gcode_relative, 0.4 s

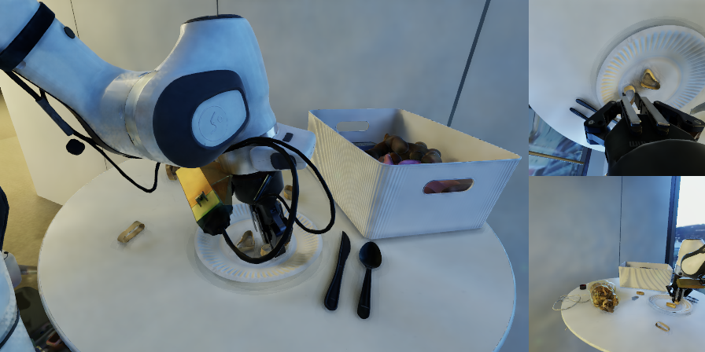R 319 -226 25, 20 -18 -96, 68 73 0, 23. Camera -62 -355 346, 83 33 -44, 39 -92 4

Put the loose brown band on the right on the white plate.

G91 G1 X-0.6 Y0.6 Z2.7 A-0.4 B0.1 C0.4 S35.2
